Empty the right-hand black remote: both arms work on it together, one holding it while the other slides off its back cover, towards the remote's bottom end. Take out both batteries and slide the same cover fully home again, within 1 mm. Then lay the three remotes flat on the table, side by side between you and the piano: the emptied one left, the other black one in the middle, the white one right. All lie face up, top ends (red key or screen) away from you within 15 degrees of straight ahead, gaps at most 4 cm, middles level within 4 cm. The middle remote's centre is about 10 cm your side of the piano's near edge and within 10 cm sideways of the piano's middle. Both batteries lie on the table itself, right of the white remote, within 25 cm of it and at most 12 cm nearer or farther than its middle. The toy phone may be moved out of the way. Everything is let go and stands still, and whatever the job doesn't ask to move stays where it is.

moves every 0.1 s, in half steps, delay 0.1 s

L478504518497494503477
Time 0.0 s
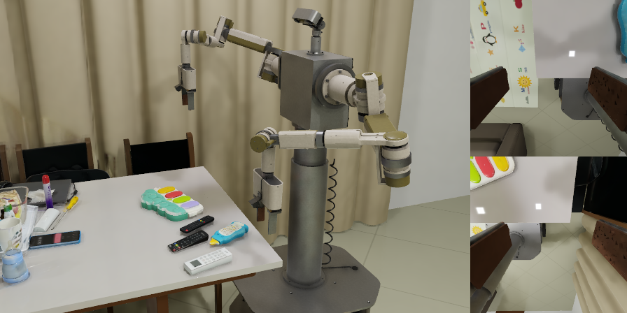C520 R445634775501600500463500593084 L525689598499600500466500594084

R503504499 L452506531495490509477
R503504499 L426510555491486512492
L407512570488480515500
L399514580489482517500
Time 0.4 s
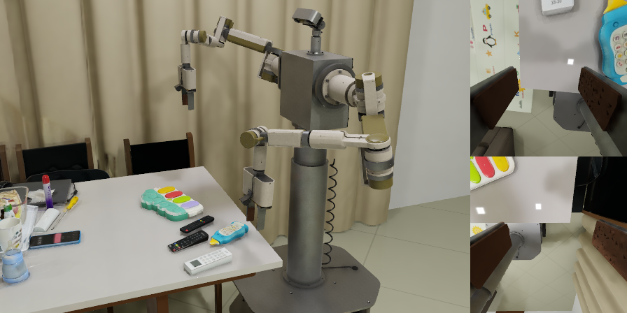C520 R445634775501600500463500593084 L511692610492599493454502589063

L401514580490482515500
L401514580490480515500
L399514582489480517500
L399514582487480517500
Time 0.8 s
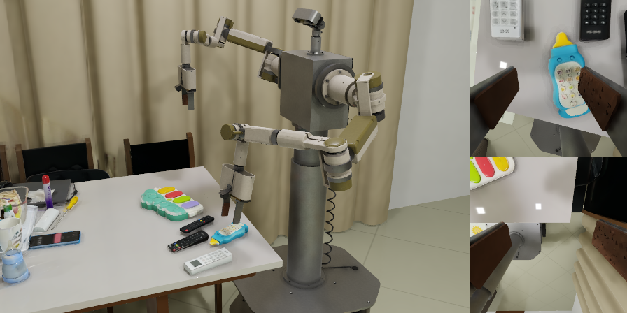C520 R445634775501600500463500593084 L490696626482597483439502579063

L401512580488480515500
L401512580490482515500
L401512580489482517500
L427508562491486512500
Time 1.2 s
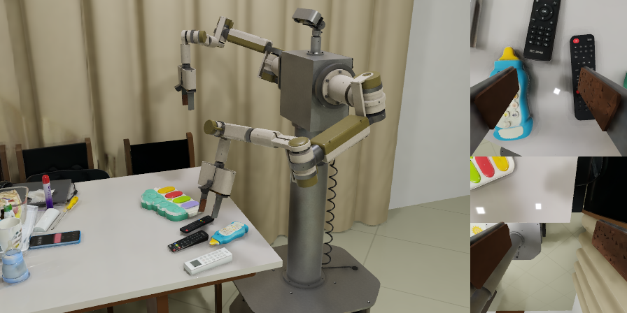C520 R445634775501600500463500593084 L469700643474592472427501569063

L446504546493490508500
L471500521496494505500
L490496503
L494496493
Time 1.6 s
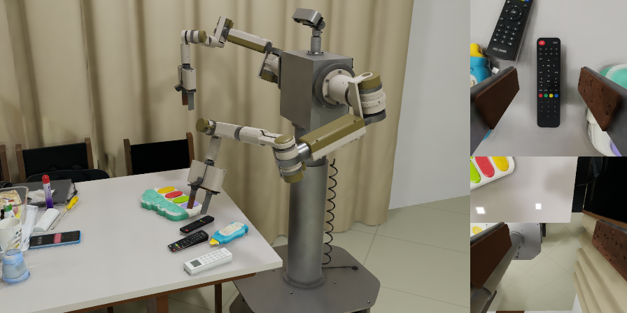C520 R445634775501600500463500593084 L463701650473591468424500566063

L494496493
L496494494
L496494494
L495496496
L497498497
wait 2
L496520494
L492542493
L498558495
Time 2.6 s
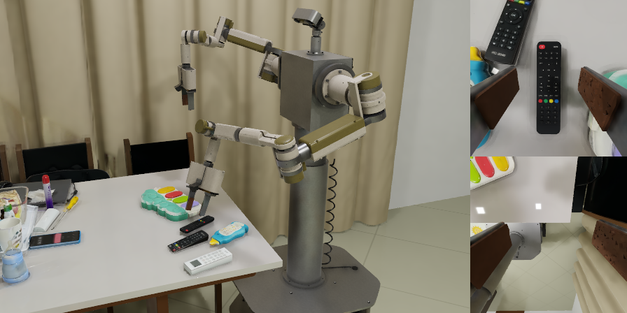C520 R445634775501600500463500593084 L461703648473591468424500565063

L499564497
L502548501
L502532501
L501516503
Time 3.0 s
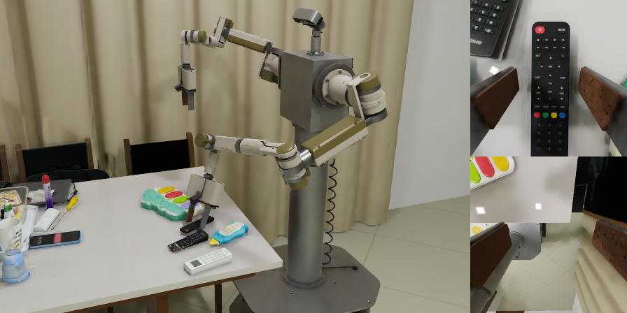C520 R445634775501600500463500593084 L461715648473591468424500565063

L502504501
hold
hold
L500500500502500501460
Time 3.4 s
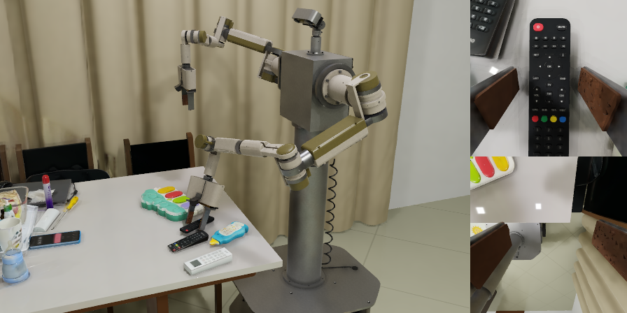C520 R445634775501600500463500593084 L461715648473591468424500565063

L500500500502500501460
L500500500500500500460
L500500500500500500462
L500500500500500500462
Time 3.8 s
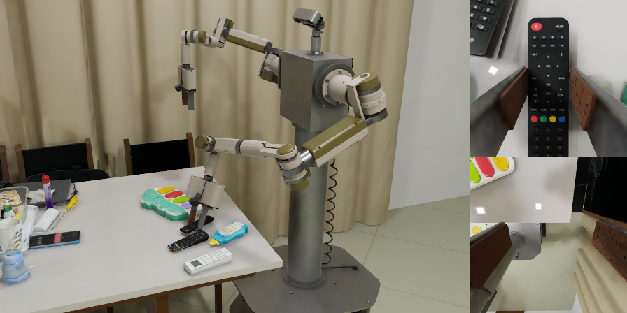C520 R445634775501600500463500593084 L461716648473591468424500565040

L500500500500500500462
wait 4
L500472500
L500442500
L500414504515498499490
L505398510529494496490
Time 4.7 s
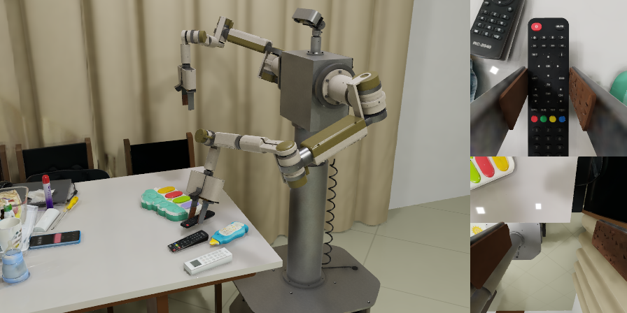C520 R445634775501600500463500593084 L463705649475593473424498565040

L509428510543488493490
L513462516557486491490
L517472511559484490490
L517472511560484488490
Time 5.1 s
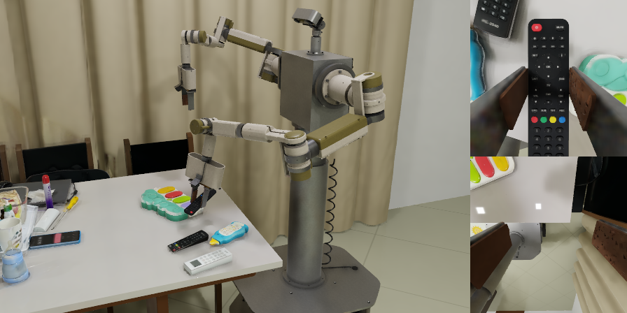C520 R445634775501600500463500593084 L465694654482598510417479552040

R507502475498512493466 L517474513560486488490
R517504449494524487466 L518474515560486488490
R526506420491536479487 L517476511558484488490
R534508398488546474500 L518476513558484488490
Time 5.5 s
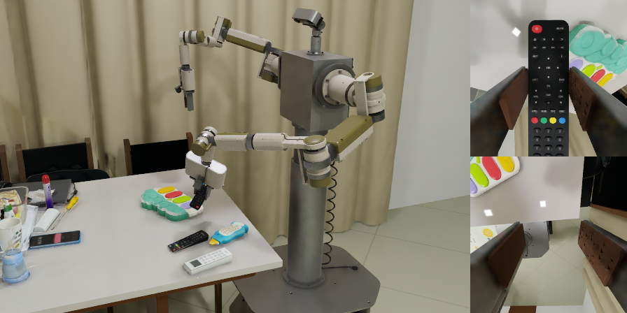C520 R448635768508600497476505597053 L468687658486587547412468534040

R536510387487548472500 L518474515560484488490
R537512390488548470500 L518476513560484488490
R537512390490548470500 L518476515560484488490
R536510387489548472500 L517476517561486487490
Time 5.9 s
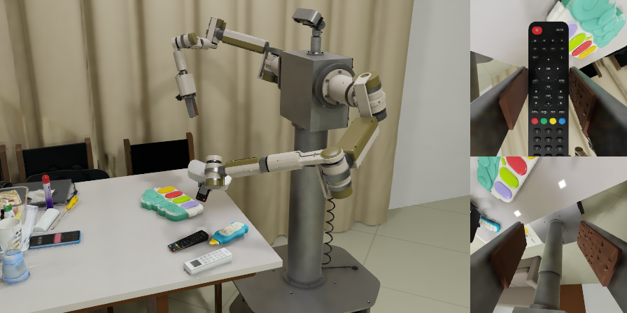C520 R456637743525595480517516597052 L472680663485558580406465508040

R538510388487548472500 L517476517560486488490
R536510392487550472500 L516476519563486487490
R535510389487550472500 L517476517563486487490
R536512392490548470500 L517476517560486488490
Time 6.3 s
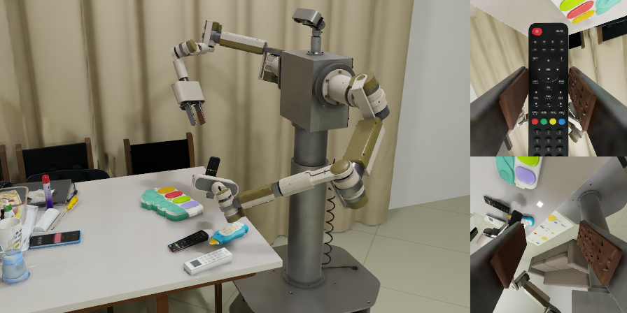C520 R463639715533583455561517577052 L475673666477512597405478480039

R536514392490548470500 L519476518558486488490
R539514391487548472500 L516476519558486488490
R539518391488542474500 L512484513544490491490
R539522391491538478500 L510494512530494494490
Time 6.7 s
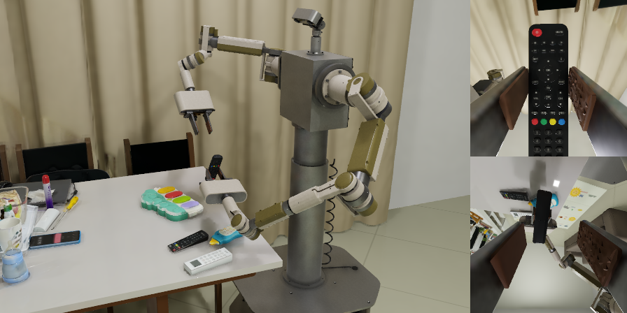C520 R469641693530572438586508551052 L478668669469478592406495467039

R541532396495526485500 L504494506517498496490
R543540403497514490500
R536534426498504495500
R527528446
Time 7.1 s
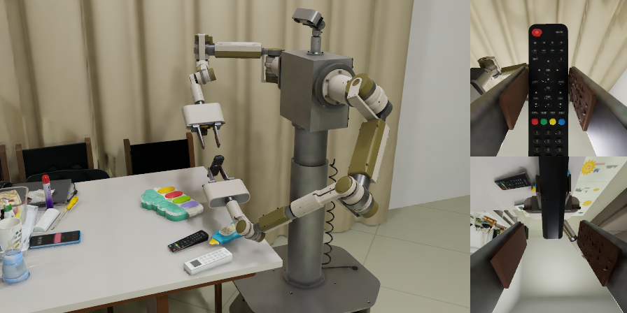C520 R478647672526567430594500535052 L479667671467469589406501465039

R514514473
R507504494
hold
hold
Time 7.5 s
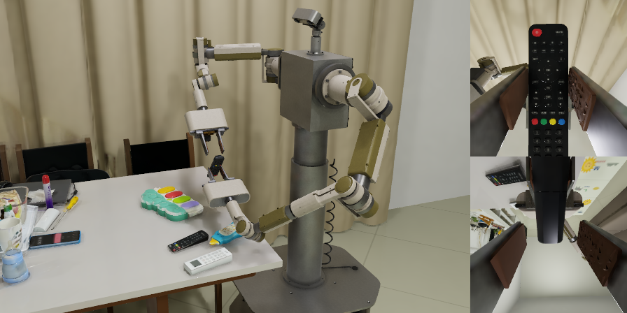C520 R481650667527566430593500536052 L479667671467469589406501465039

R505510487503502499500
R511522472507502498500
R514526469506498500500
R516524468504498500500
R509514482
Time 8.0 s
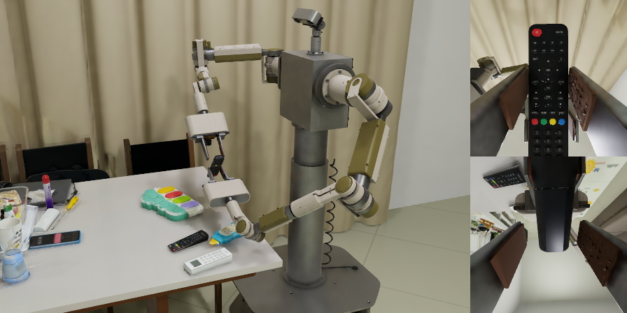C520 R482654661527569433594498535052 L479667671467469589406501465039

R504504495
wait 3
R501502498
R501502498500500500495
R500500500500500500495
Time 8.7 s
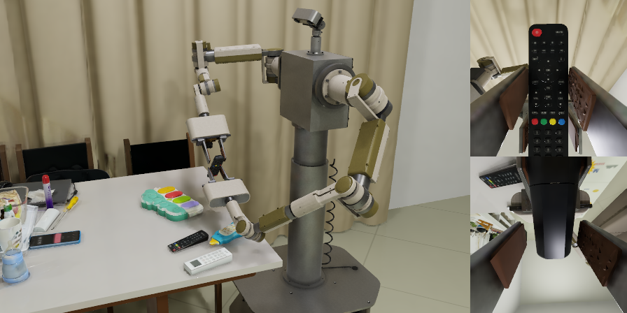C520 R483655660527569433594498535051 L479667671467469589406501465039

R500500500500500500494
R500500500500500500494
R500500500500500500494
R500500500500500500494
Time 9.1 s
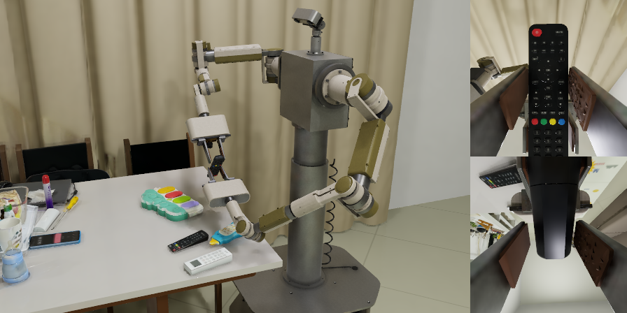C520 R483655660527569433594498535042 L479667671467469589406501465039

R500500500500500500494
R500500500500500500494
R500500500500500500494
R500500500500500500494
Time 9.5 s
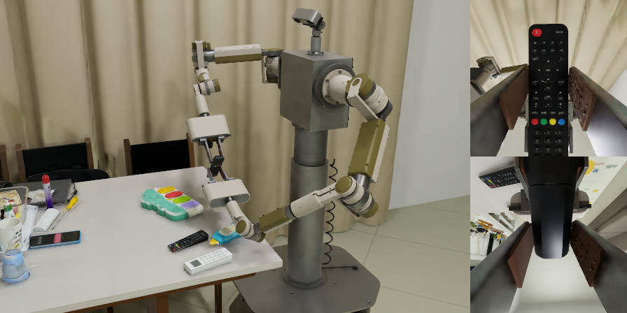C520 R483655660527569433594498535037 L479667670466469589406501465039

R500500500500500500494
R500500500500500500495
R500500500500500500495
R500500500500500500507
hold
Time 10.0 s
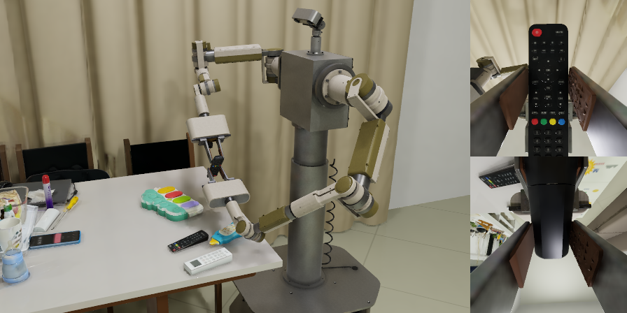C520 R483655660527569433594498535036 L479667670466469589406501465039

hold
hold
R500500500500500500514
R500500500500500500509
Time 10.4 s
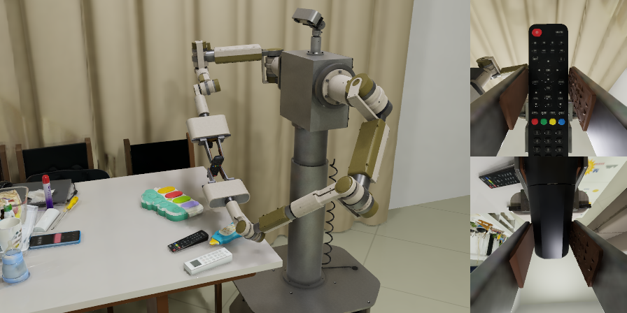C520 R483655660527569433594498535040 L479667670466469589406501465039

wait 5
R501502498
hold
R501500498500500500495
R500500500500500500495
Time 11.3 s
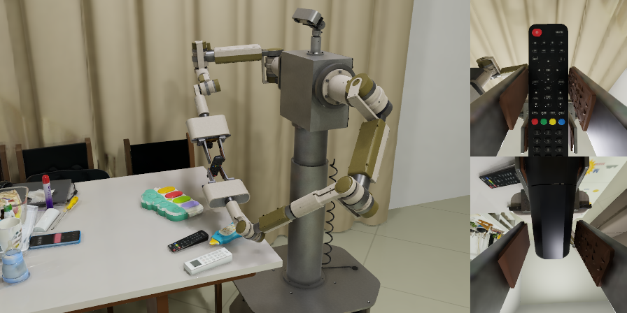C520 R483655660527569433594498535044 L479667670466469589406501465039

R500500500500500500494
R501502498500500500494
R501502498500500500494
R500500500500500500494
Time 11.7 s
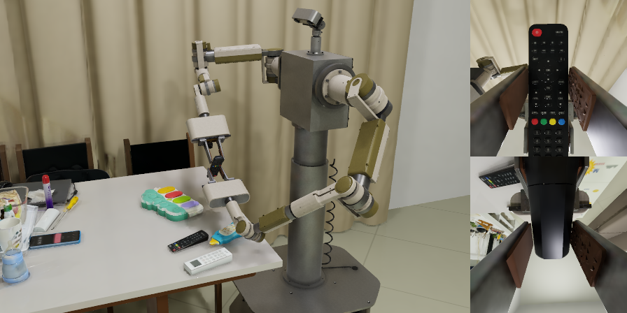C520 R483655659527569433594498535038 L479667670466469589406501465039

R500500500500500500494
R500500500500500500495
R500500500500500500495
R500500500500500500507
hold
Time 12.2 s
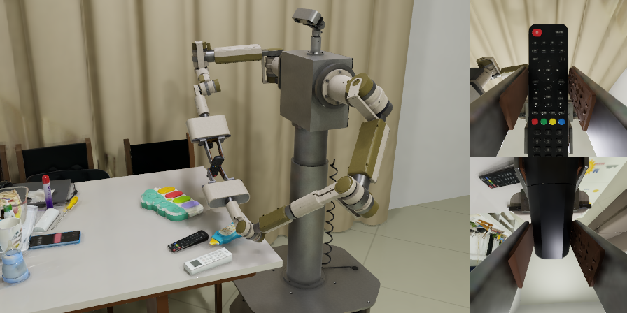C520 R483655659527569433594498535037 L479667670466469589406501465039

hold
hold
R500500500500500500514
R500500500500500500508
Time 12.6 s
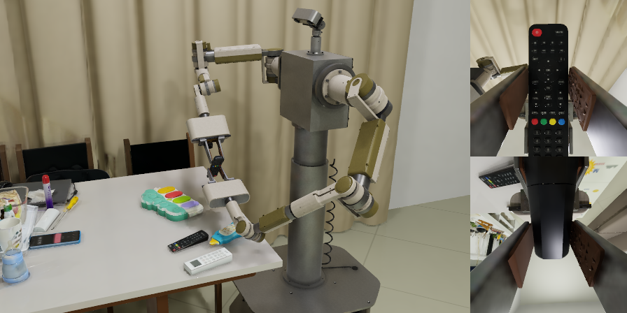C520 R483655659527569433594498535046 L479667670466469589406501465039

hold
hold
hold
hold
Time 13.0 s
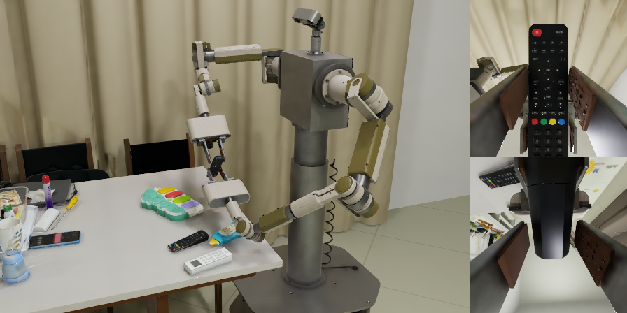C520 R483655659527569433594498535046 L479667670466469589406501465039

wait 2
R501502498
R501502498500500500495
R500500500500500500495
R500500500500500500494
R500502500500500500494
R500500500500500500494
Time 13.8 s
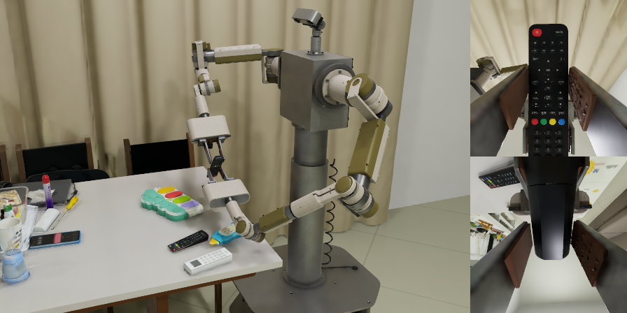C520 R483656659527569433594498535038 L479667670466469589406501465039

R500500500500500500494
R500500500500500500494
R500500500500500500495
R500500500500500500495
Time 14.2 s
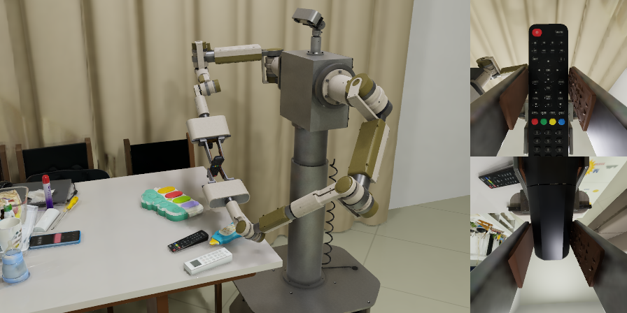C520 R483656659527569433594498535037 L479667670466469589406501465039

R500500500500500500507
hold
hold
hold
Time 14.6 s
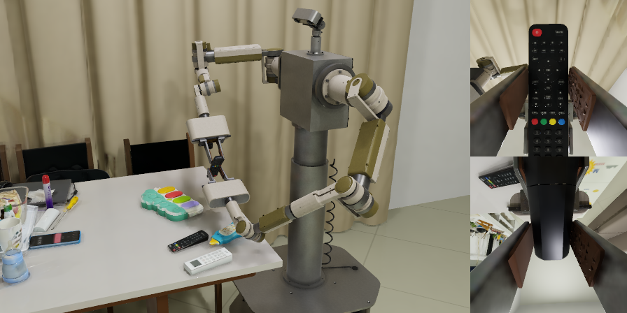C520 R483656659527569433594498535037 L479667670466469589406501465039

R500500500500500500514
R500500500500500500508
hold
hold
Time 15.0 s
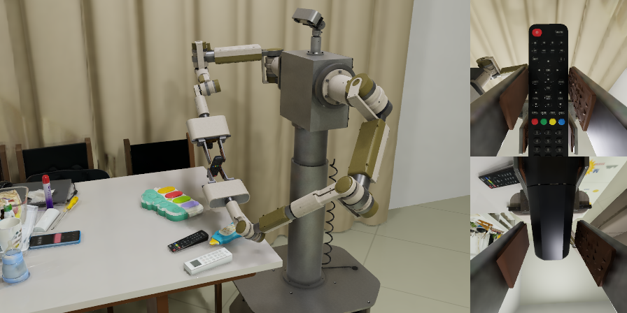C520 R483656659527569433594498535046 L479667670466469589406501465039

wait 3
R501502498
hold
R501500498500500500495
R500500500500500500495
R500500500500500500494
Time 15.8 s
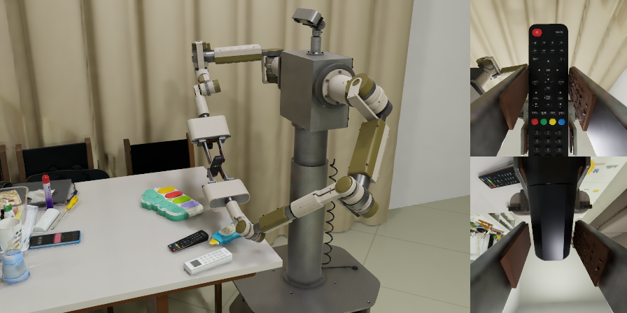C520 R483656659527569433594498535043 L479667670466469589406501465039

R500500500500500500494
R500502500500500500494
R500500500500500500495
R500500500500500500495
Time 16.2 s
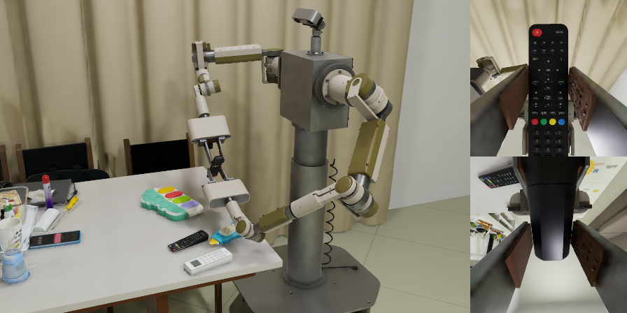C520 R483656659527569433594498535039 L479667670466469589406501465039

R500500500500500500507
hold
hold
hold
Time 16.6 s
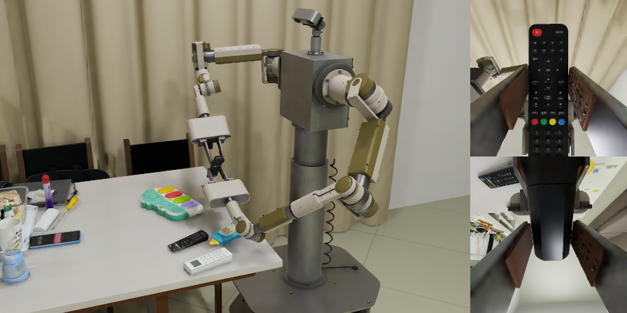C520 R483656659527569433594498535039 L479667670466469589406501465039

R500500500500500500514
R500500500500500500506
hold
hold
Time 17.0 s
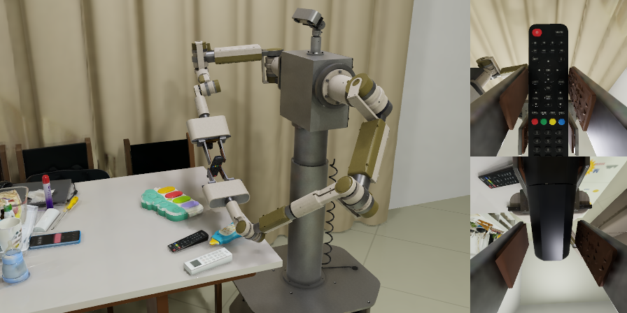C520 R483656659527569433594498535047 L479667670466469589406501465039

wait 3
R499498502
R498494506
R499498502
R501502498
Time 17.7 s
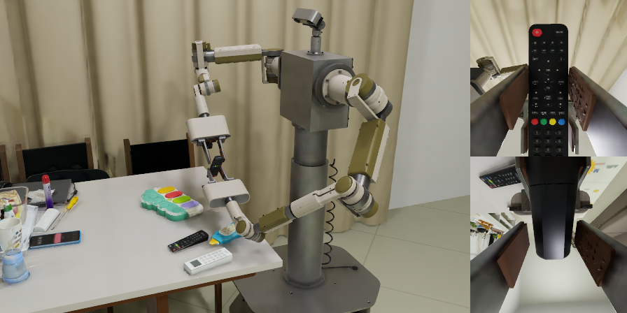C520 R482655659527569433594498535046 L479667670466469589406501465039

R503502499500500500495
R500500500500500500495
R500500500500500500494
R500500500500500500494
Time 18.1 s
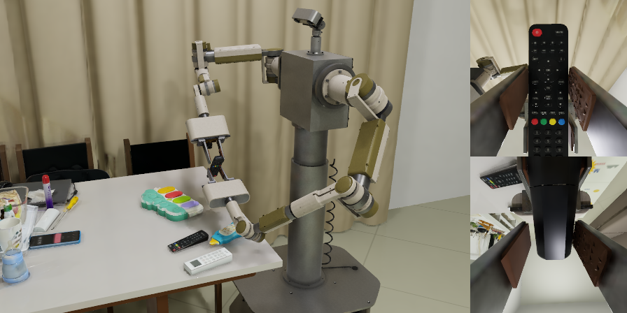C520 R482656659527569433594498535042 L479667670466469589406501465039

R500500500500500500494
R500500500500500500494
R500500500500500500494
R500500500500500500495
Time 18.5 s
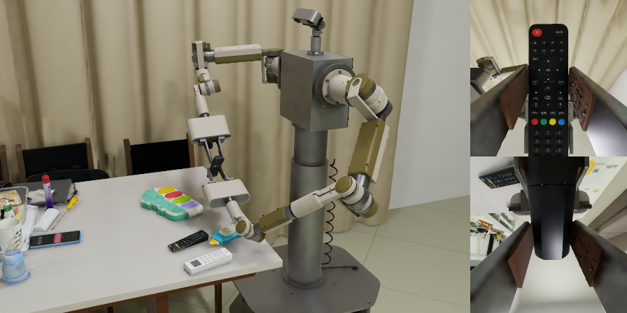C520 R483656659527569433594498535037 L479667670466469589406501465039

R500500500500500500495
R500500500500500500507
hold
hold
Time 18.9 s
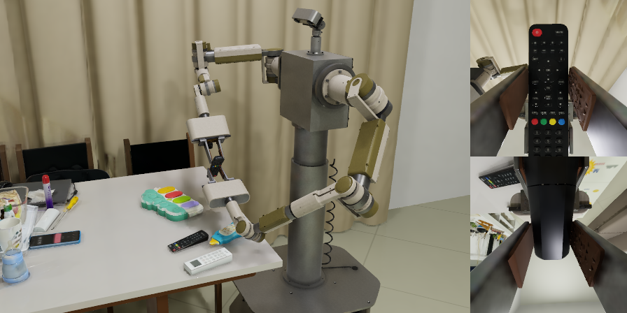C520 R483656659527569433594498535037 L479667670466469589406501465039

hold
R502494494
R504488489
R504486489
R504486489
